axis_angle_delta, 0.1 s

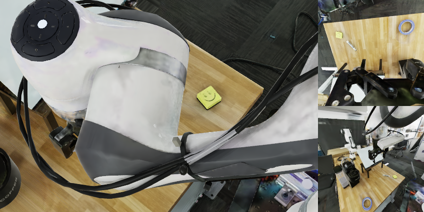R 429 103 474, 3 -16 -99, 29 94 -15, 88. Camera 204 352 1173, 20 -41 -89, -90 -44 0

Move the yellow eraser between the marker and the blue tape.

position: -1.0 -3.9 -2.6; rotation: 0.46 -0.59 -0.66 1.3
